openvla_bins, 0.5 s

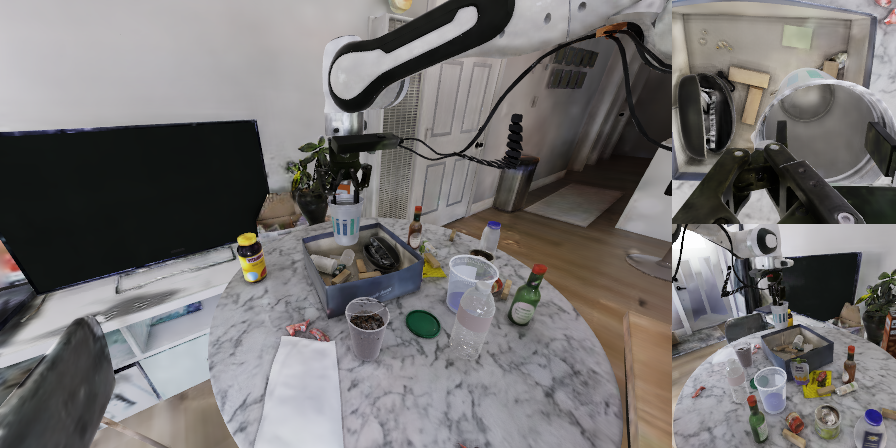R 25 -56 632, 3 90 44, -93 19 -31, 61. Camera 530, -3 -90 -44

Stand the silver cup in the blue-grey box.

128 128 128 128 128 128 178
